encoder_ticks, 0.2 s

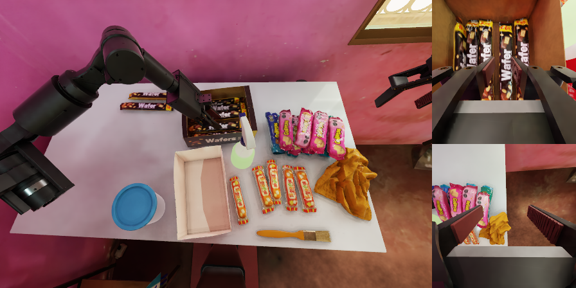R joints -69 60 127 -112 43 143 17, 451 -443 184, 3 -1 -100, -5 -100 1, 85. L joints 37 91 -62 -73 -46 80 25, 483 25 44, 5 -47 -88, -99 -10 0, 32. Camera 168 -13 582, 39 6 -92, 3 -100 -5
1268,2732,3490,779,2542,3674,2236,85,2474,3082,1338,1220,1523,2963,2334,32

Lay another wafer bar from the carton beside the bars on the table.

1266,2737,3489,773,2542,3674,2239,85,2479,3084,1340,1230,1523,2953,2343,35
